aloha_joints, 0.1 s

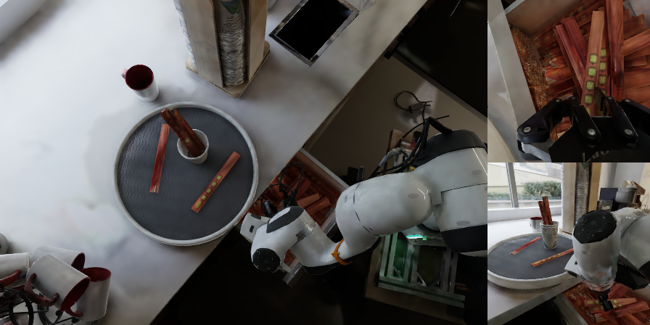R joints 18 20 5 -131 -37 131 14, 449 108 -69, -4 -47 -88, -62 70 -34, 28. Camera 524 262 1131, 6 -23 -97, -97 -26 0
[0.313, 0.351, 0.086, -2.287, -0.642, 2.291, 0.241, 0.34]

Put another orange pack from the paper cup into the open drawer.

[0.309, 0.239, 0.111, -2.295, -0.578, 2.198, 0.174, 0.33]
